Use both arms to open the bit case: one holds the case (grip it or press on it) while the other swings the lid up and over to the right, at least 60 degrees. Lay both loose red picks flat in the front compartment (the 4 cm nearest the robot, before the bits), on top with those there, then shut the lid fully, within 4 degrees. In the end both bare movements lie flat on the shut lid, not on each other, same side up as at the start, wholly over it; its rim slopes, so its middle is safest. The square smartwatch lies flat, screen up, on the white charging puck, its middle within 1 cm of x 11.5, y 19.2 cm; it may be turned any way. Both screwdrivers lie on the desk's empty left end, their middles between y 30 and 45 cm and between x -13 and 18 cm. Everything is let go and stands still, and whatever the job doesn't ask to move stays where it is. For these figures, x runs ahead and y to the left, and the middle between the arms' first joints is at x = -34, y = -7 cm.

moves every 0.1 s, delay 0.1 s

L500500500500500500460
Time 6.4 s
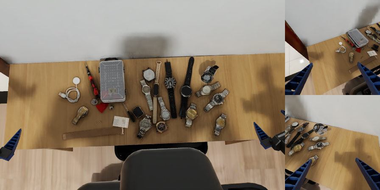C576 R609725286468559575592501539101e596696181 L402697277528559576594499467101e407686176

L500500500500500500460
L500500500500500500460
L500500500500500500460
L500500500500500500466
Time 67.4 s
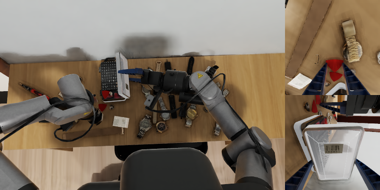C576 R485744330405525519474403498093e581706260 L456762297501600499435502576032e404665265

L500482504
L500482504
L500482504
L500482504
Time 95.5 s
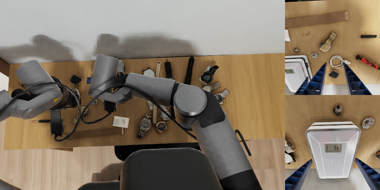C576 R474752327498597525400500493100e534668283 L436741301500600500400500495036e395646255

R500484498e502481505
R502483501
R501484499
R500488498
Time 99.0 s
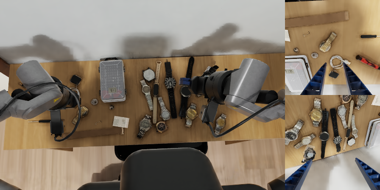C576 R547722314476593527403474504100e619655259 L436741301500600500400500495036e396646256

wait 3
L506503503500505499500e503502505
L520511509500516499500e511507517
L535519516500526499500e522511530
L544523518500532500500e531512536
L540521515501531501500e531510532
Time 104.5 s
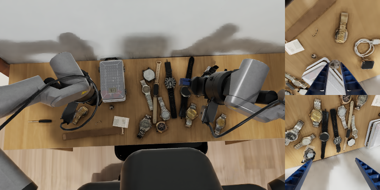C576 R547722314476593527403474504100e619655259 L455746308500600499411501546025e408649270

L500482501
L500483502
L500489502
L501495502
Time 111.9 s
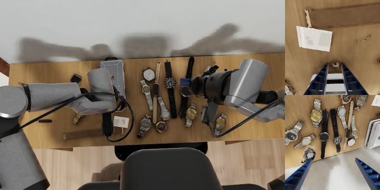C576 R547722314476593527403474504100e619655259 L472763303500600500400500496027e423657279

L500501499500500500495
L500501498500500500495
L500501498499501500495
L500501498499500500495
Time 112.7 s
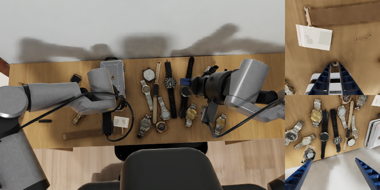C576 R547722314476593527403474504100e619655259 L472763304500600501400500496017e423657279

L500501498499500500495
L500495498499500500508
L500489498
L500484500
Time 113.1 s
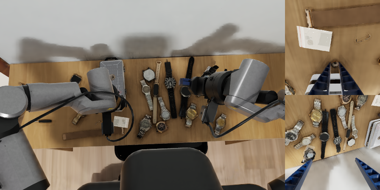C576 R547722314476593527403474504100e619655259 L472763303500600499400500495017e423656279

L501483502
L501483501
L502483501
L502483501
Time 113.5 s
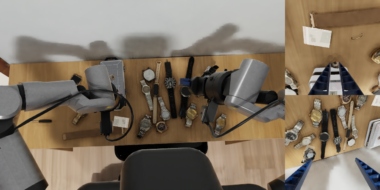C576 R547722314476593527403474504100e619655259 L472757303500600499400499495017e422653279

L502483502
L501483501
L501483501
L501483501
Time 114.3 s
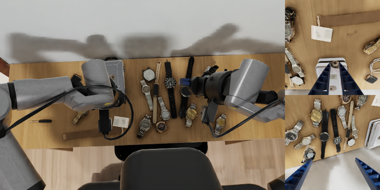C576 R547722314476593527403474504100e619655259 L472747303500600499400500495017e420647277

L501498500
L501498500
L501498500
L501498500
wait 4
L500501505e501501501
L501504516e506505504
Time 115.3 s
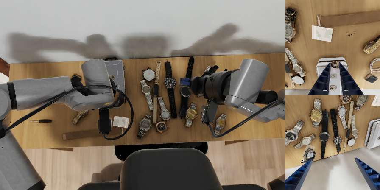C576 R547722314476593527403474504100e619655259 L472746303500600499400500496017e420647278

L503507529e513509507
L504510536e518513509
L504510536e519514509
L503509529e516512507
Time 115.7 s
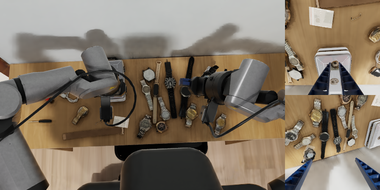C576 R547722314476593527403474504100e619655259 L473748315500600500400500496017e425650280

L502507518e511508504
L501504507e505504502
L501502501
hold
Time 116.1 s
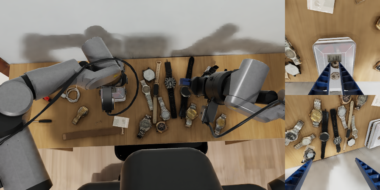C576 R547722314476593527403474504100e619655259 L474750321500600500400500495017e429652282

hold
hold
L500501500500500500514
L500501500500500500511
L500500500500500500506
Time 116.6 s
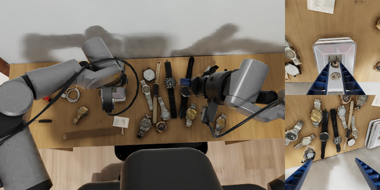C576 R547722314476593527403474504100e619655259 L474750321500600500400500495025e429653282

hold
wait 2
L500494500
L500488500
L500484501
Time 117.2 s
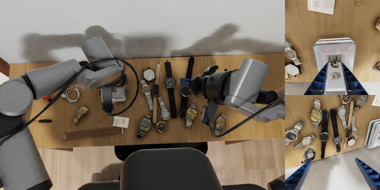C576 R547722314476593527403474504100e619655259 L474749321500600499400500496028e429652282

L500484501
L500490501
L500490500501500500522
L499487499500500500522
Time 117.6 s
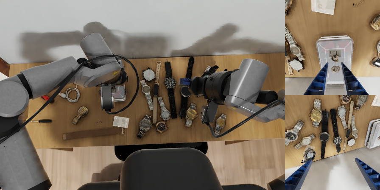C576 R547722314476593527403474504100e619655259 L474744321500600500400500495032e428649281

L500484501500500500512
L500484501
L500484501
L499484501
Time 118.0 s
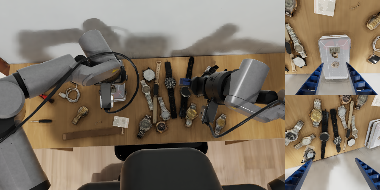C576 R547722314476593527403474504100e619655259 L474739321500600499400500495049e427646281

L500484500
L500484500e500484498
L500490500e501488498
L498497501
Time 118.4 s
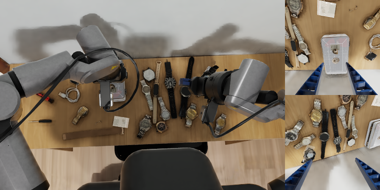C576 R547722314476593527403474504100e619655259 L474733321500600500400500495049e427642280

L498501500
hold
hold
hold
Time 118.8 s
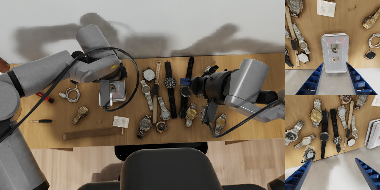C576 R547722314476593527403474504100e619655259 L474732321500600500400500496049e427641280

hold
hold
hold
hold
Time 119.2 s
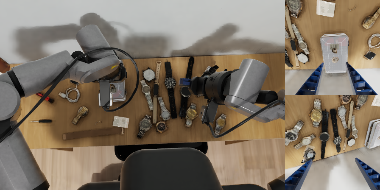C576 R547722314476593527403474504100e619655259 L474733321500600500400500496049e427641280

hold
hold
hold
hold
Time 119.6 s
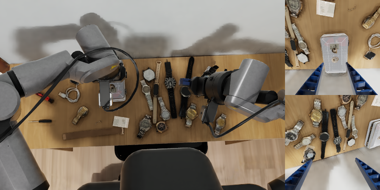C576 R547722314476593527403474504100e619655259 L474733321500600500400500496049e427641280

done
